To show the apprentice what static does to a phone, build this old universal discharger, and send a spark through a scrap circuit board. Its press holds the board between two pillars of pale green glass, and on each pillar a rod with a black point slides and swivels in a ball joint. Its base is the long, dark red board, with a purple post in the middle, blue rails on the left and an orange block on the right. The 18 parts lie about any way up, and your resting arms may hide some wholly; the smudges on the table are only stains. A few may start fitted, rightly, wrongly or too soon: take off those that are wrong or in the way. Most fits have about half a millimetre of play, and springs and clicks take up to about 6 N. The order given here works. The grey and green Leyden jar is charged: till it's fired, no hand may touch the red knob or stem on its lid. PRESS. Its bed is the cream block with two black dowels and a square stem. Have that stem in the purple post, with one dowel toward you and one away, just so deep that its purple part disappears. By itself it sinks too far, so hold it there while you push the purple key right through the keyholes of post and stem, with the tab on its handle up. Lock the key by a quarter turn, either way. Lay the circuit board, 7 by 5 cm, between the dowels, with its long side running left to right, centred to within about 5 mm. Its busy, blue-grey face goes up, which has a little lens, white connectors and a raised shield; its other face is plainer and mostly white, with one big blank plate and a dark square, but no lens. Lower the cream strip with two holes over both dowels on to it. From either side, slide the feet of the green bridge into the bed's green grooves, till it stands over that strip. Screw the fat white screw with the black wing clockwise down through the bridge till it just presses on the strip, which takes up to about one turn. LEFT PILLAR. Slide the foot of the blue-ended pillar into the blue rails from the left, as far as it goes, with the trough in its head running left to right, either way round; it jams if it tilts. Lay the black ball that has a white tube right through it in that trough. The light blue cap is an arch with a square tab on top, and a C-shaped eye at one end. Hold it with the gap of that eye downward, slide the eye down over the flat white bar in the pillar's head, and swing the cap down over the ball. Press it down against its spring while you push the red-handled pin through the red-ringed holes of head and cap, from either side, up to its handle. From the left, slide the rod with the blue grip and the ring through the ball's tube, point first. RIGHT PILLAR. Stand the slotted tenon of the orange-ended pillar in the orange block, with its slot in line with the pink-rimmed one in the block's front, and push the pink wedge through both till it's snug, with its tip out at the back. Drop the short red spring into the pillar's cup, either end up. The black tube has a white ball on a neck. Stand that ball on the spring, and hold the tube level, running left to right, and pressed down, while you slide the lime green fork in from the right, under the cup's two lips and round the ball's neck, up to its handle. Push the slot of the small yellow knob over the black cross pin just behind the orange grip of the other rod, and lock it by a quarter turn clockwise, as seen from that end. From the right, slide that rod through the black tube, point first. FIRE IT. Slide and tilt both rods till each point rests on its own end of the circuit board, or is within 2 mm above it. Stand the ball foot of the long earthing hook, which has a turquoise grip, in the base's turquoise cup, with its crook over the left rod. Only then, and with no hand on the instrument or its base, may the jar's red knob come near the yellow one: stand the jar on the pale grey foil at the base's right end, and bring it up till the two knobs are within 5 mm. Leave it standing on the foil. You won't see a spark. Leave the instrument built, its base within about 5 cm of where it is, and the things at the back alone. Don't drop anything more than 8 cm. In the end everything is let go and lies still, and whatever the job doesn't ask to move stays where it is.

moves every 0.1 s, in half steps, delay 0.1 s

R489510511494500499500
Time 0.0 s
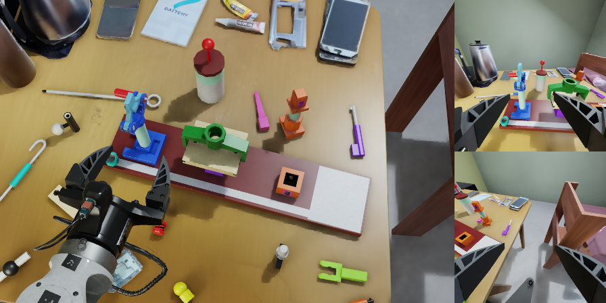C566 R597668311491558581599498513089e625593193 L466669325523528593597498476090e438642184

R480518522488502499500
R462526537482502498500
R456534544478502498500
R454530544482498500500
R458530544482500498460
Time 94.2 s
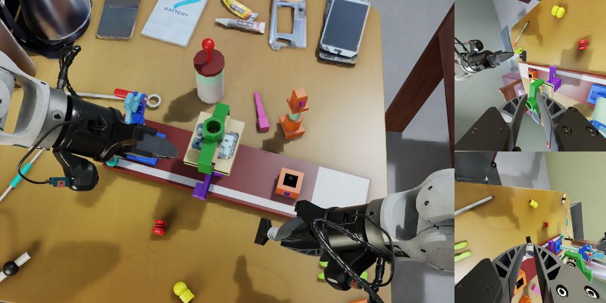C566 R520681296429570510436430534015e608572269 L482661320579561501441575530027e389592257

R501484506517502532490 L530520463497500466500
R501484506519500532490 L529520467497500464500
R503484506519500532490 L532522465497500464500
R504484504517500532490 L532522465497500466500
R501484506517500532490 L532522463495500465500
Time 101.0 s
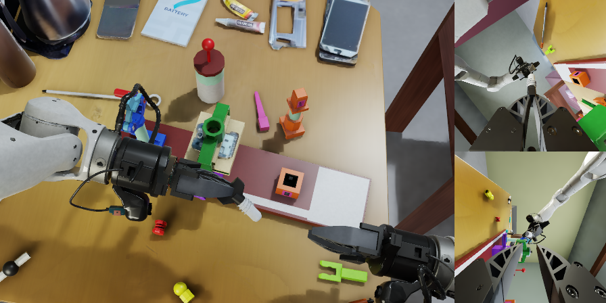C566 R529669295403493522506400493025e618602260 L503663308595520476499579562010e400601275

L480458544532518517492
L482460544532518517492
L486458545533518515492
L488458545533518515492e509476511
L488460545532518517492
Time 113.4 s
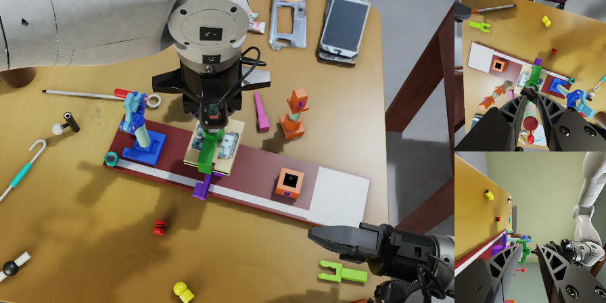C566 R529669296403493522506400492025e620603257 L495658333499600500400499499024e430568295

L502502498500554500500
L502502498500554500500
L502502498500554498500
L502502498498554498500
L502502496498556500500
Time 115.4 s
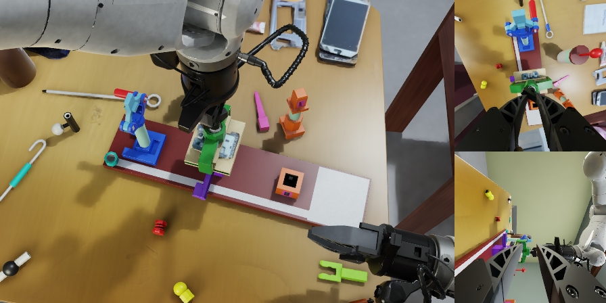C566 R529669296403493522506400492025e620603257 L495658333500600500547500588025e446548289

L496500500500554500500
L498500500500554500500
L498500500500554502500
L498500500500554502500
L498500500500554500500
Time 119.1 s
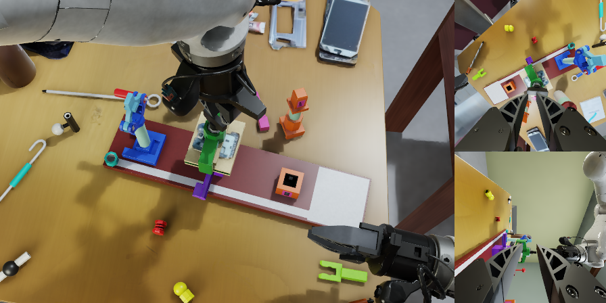C566 R529669296403493522506400492025e620603257 L498655332504600497423505564025e452543285

L477492514503342510500e628462444
L477492512501336510500e611474450
L477492508501372508500e582484464
L480492502499412508500e555490473
L482492498499452506500e532494483
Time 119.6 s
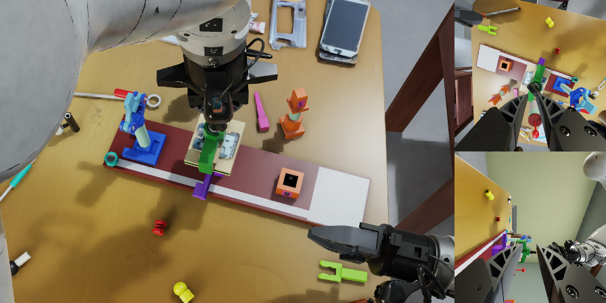C566 R529669296403493522506400492025e620603257 L497655333502600500401502488025e468538278

L490496501500490504500
L496498502
hold
hold
hold
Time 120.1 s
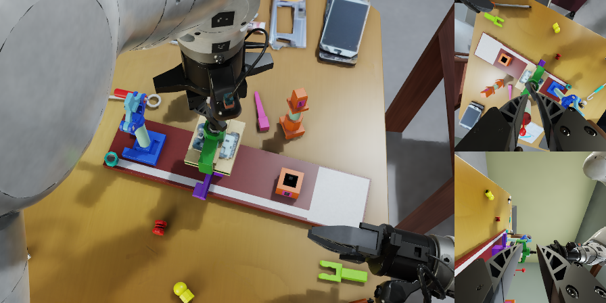C566 R529669296403493522506400492025e620603257 L495654334500600500403500475025e472537277

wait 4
L500510500
L500518500
L500520500
L500512500
L500510500
L502512500
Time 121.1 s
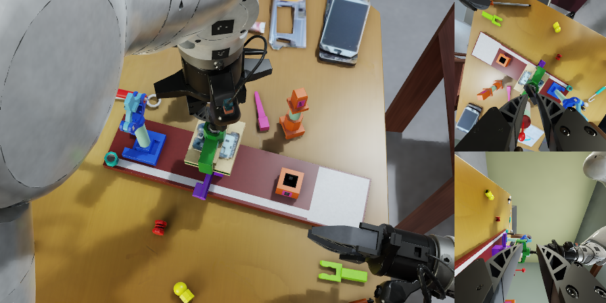C566 R529669296403493522506400492025e620603257 L495657333500600499403500475025e473538278

L502516500e489506511
L500516500e489506511
L502510498
L502504498500524498500
L502502500502548498500
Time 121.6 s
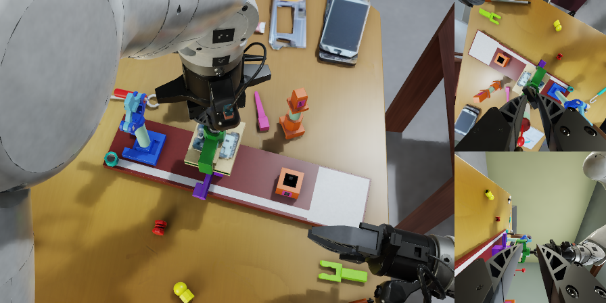C566 R529669296403493522506400492025e620603257 L495660333500600500402500479025e471540280

L504500498500552500500
L504500496498552500500
L506500499500552498500e448510519
L506500499500552496500e440512522
L509500495496552496500
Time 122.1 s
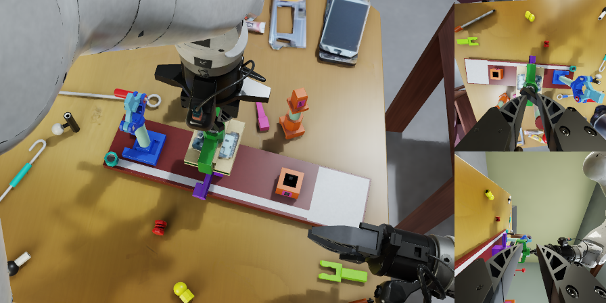C566 R529669296403493522506400492025e620603257 L495660334498600501404498527025e464541283

L504502496498552498500
L506500501498552496500
L506500497498552496500
L506500499498552498500
L506500497498554498500
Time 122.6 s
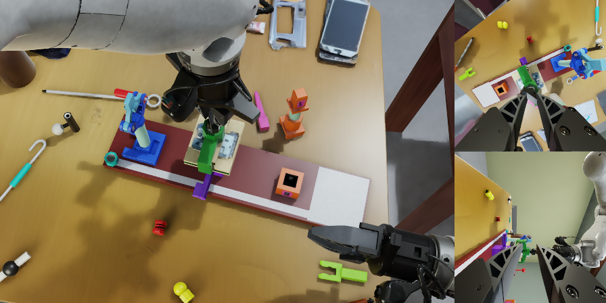C566 R529669296403493522506400492025e620603257 L495660334499600500428499569025e452545287

L506500499498552496500e483510506
L506500497498552496500e502498498
L500498500502540500500
L500498502502528500500
L500498500500514500500e517490494
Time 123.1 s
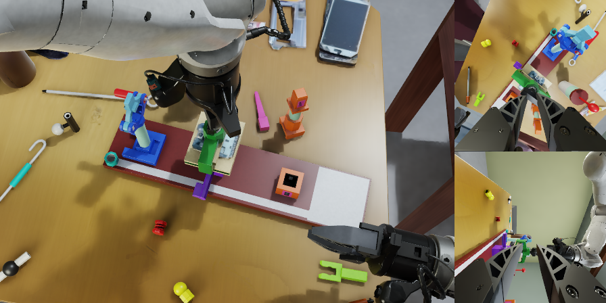C566 R529669296403493522506400492025e620603257 L495660333500600500463500593025e449548289

Le517490494
L500496502
L502496502
L502496502
hold
hold
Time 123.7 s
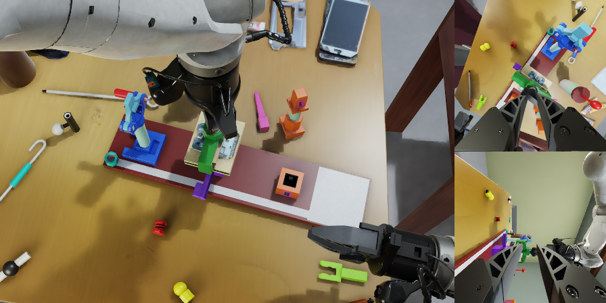C566 R529669296403493522506400492025e620603257 L495660333500600500467500594025e451546288

L502500500500510500500
L502500500500522500500
L500500500500526500500
L498500500500524500500e517490494
L498500500500524502500e517490494
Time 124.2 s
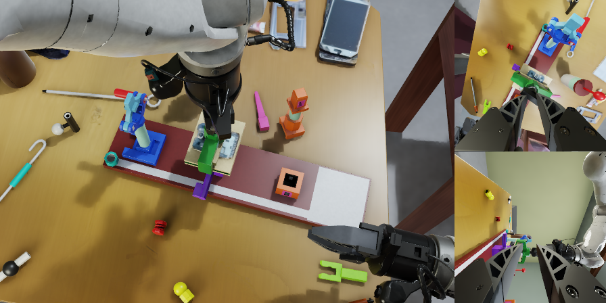C566 R529669296403493522506400492025e620603257 L496660333501600499481501598025e451546288

L494500501502526502500
L498500502500524500500
L496500498500524502500
L498502500500524502500
L498502500500524500500
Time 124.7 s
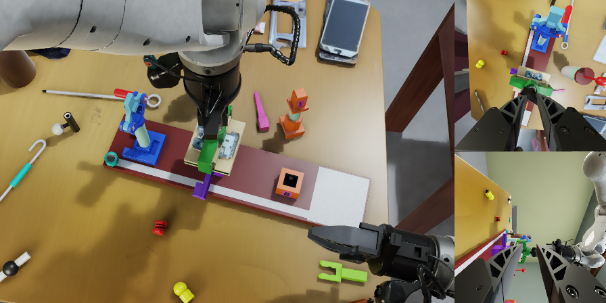C566 R529669296403493522506400492025e620603257 L496660333500600500504500600025e453545287

L498502500500524500500
L496500500500526502500
L496500498500526502500
L498502500500524500500
L498502500500524500500
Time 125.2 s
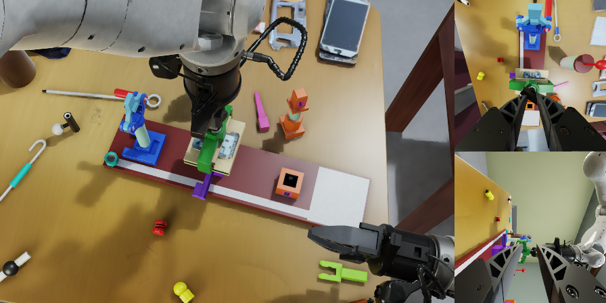C566 R529669296403493522506400492025e620603257 L496660333500600500527500596025e454545287

L498500500500524502500
L500500500500500500500
L500500500500500500500
hold
hold
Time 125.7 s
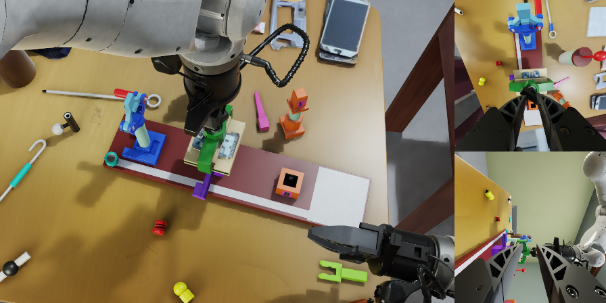C566 R529669296403493522506400492025e620603257 L496660333501600500537500593025e454544287

hold
hold
L500498500500492500500
L500498500500484500500
L500488500500478500500
L500478500500474500500
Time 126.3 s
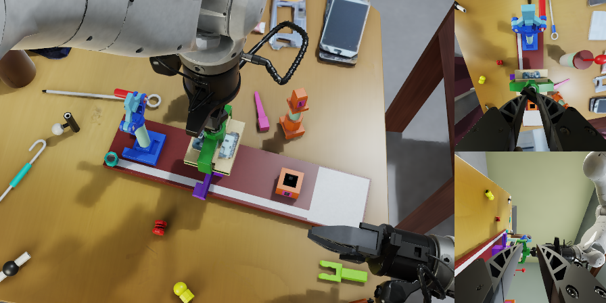C566 R529669296403493522506400492025e620603257 L496660333500600499530501595025e454544286

L479470512500484498506
L458470522500496498506
L439480532500500498500
L434492534
L430500535500502498500
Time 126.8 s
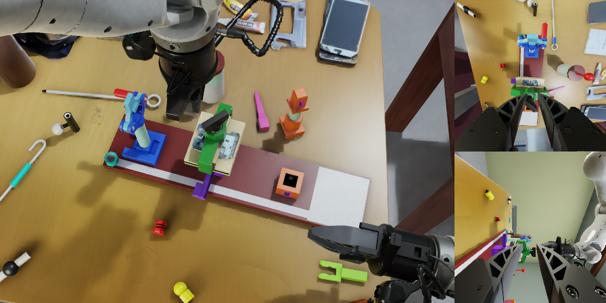C566 R529669296403493522506400492025e620603257 L487654337501600499523501597030e449543284

L458500522
L456504520
L445508525498502498500
L431510531
L456508518498500498500
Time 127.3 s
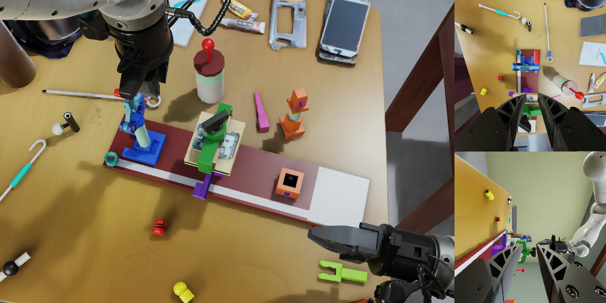C566 R529669296403493522506400492025e620603257 L473654344502600499526500597030e443545285

L462514514
L460520518498502498500
L456524518498502498500
L464520515
L471516511
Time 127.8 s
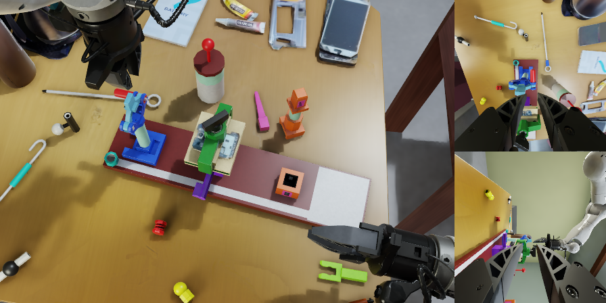C566 R529669296403493522506400492025e620603257 L464657349504600498528500596030e439548287

L483510506
L488512503500502498500
L490516503
L488518503
L492516503
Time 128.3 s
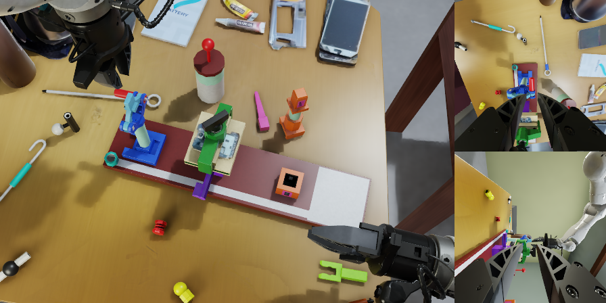C566 R529669296403493522506400492025e620603257 L460660351505600498530500596030e437551288

L492516503498500500500
L490516503
L490514501
L494508499
L498504500
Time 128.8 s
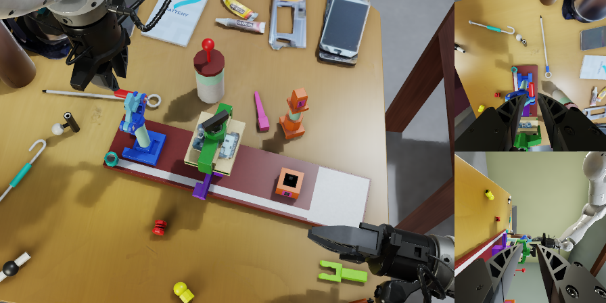C566 R529669296403493522506400492025e620603257 L458663351505600498530501595031e437553290

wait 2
L500518500
L502532500502500498500
L502536496
L501528492
L501522494
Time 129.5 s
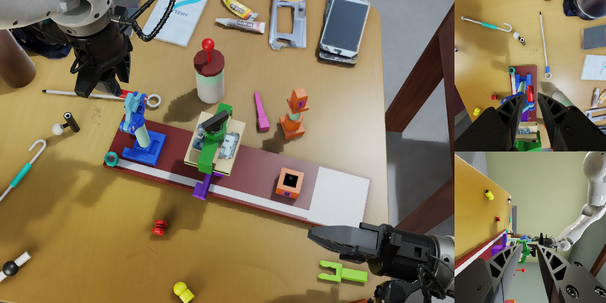C566 R529669296403493522506400492025e620603257 L458668352506600499530499595031e437555291

L500514496
L500514498
L500514498
L500516498
L500516498
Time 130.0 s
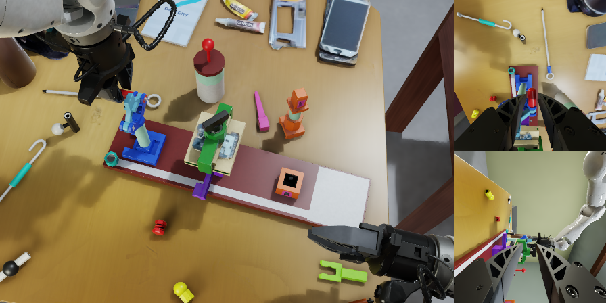C566 R529669296403493522506400492025e620603257 L459672351506600499530500595031e437557292

L502514498
L502506500500500500470
L500502502500500500470
L500500502500500500483
L502500500500500500489
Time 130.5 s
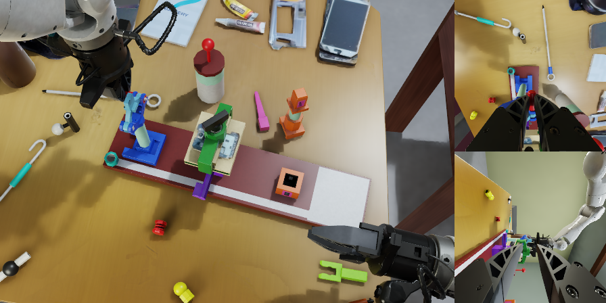C566 R529669296403493522506400492025e620603257 L458674351506600499530500596012e437558293

L502500500500500500489
L502500500500500500489
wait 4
L498500500
L494500501
L488500503
L483502504
L483502504
L484502502
L482502502
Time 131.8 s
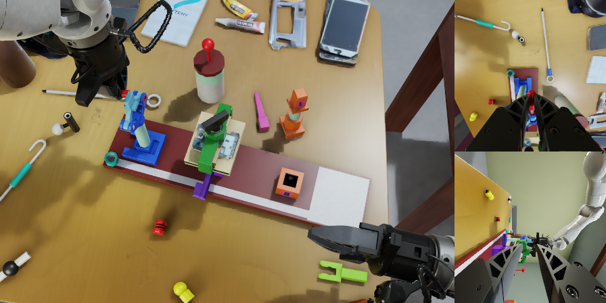C566 R529669296403493522506400492025e620603257 L457674352506600499530499595012e436558293

L484502502
L484502502
L482502502
L482502502
L486502503
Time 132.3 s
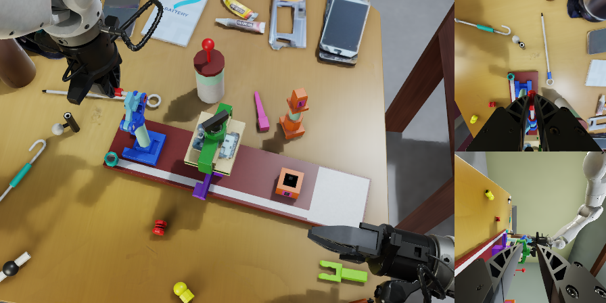C566 R529669296403493522506400492025e620603257 L453674353506600499530499595013e435559293

L488502503
L490502501
L494500497
L496500498
L496500498
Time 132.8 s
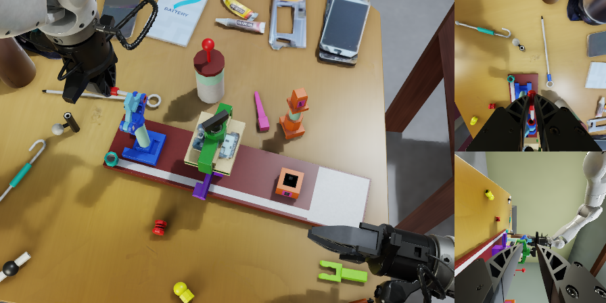C566 R529669296403493522506400492025e620603257 L452674354506600499530499596013e435559293

hold
hold
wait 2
R491494507492502499500 L496478496
R483488514484504498500 L495456491500496502490
R472480521476506500500 L493450473502492502490
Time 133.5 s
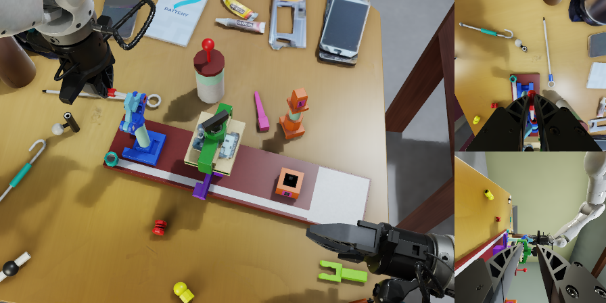C566 R528669297403494524505400497025e620603257 L451672352505600498529500596013e434558291

R465478527472506501500 L491458451502490502490
R470480521478504502500 L490470453502492502490
R470482519480504500500 L494500455502492502490
R466484521478506500500 L495528449502492502490
R464480523476506502500 L492542437500492502490
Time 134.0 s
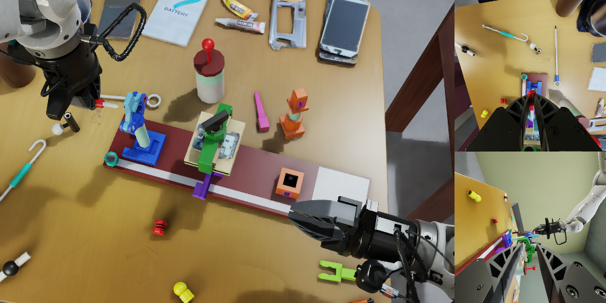C566 R521665303405501530505402519025e620599258 L449667341503600500522500598013e430549284

R477486512486502501500 L496524461
R477488512488502501500 L497530470
R470490519480504500500 L497546470502496500490
R462484522478504500500 L493562451498494502490
R475488514486502501500 L495542465
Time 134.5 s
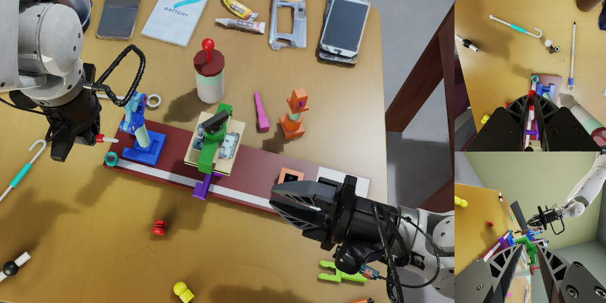C566 R515663308406507534506407536025e619596260 L447677331502600501518499598013e427550283

R475490512486502501512 L497544472498496500490
R470492519480504500512 L496558476500494500490
R462484522478504500507 L496572461498494502490
R475490514486502501500 L499548474
R473490513486502501500 L500550478
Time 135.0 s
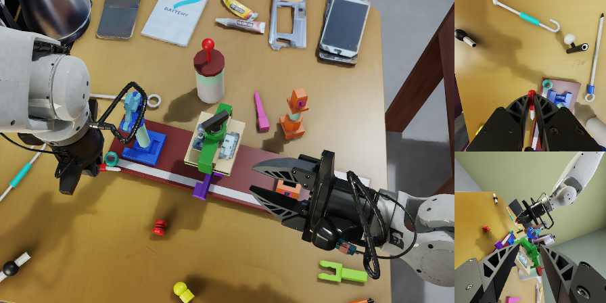C566 R508661313408513537508414551037e616594264 L446689325501600500514499599013e426556287

R468494521478506500500 L499562486500496502490
R460488522478504500500 L498574480498494502490
R453488528472504499500 L501566486
R446488535466508499500 L501558492
R442488539466508499500 L500542498
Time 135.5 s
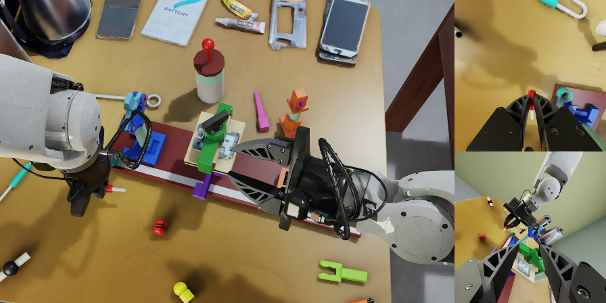C566 R500660319410523538512429569037e611591270 L446704321500600500512500599013e426565292

R442490535464506501500 L502528498
R444490537466508501500 L502514500
R444490539466508499500 L504506500
R444492537464508499500 L504502502
R444492539466508499500 L504500504
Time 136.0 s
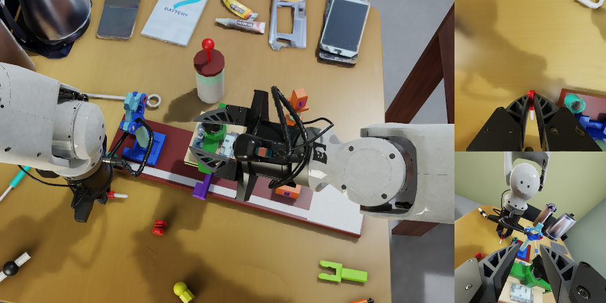C566 R487659329414537536518457588037e601588279 L446709321500600499512501599013e427569294

R446494537466508501500 L502500504
R451496533468508501500
R466496523480504500500
R470496517484502500500
R474500516482504500500
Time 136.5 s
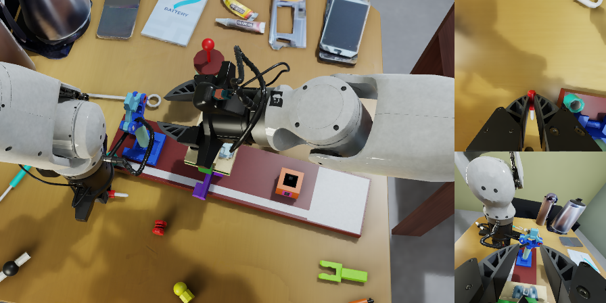C566 R477658337416546530524481595037e591588285 L446708321500600500512500599012e427569294

R474498516484504500500
R479498512488504499500
R483498510490502499500
R488498503
R492498503496502502500
